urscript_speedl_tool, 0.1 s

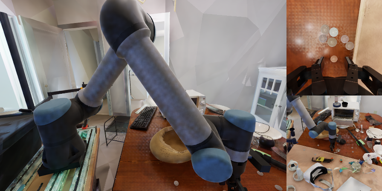R 287 463 318, 1 100 0, -9 0 -100, 44. Camera 492, -1 27 96, 100 5 0

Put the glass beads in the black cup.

speedl(in_tool([0.000, 0.000, 0.000, 0.00, 0.00, 0.00]), a=5)
rq_move(124)
